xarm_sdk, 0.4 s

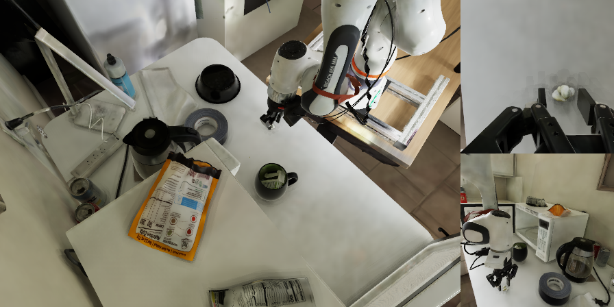R 267 -156 29, 1 -1 -100, 99 -13 1, 40. Camera 812 92 922, -35 -29 -89, -64 77 0
arm.set_servo_cartesian([267.3, -155.7, 29.4, 179.5, 0.6, 82.7])
arm.set_gripper_position(383)

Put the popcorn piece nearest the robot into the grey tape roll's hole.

arm.set_servo_cartesian([270.6, -156.4, 14.1, 180.1, 0.0, 83.1])
arm.set_gripper_position(389)
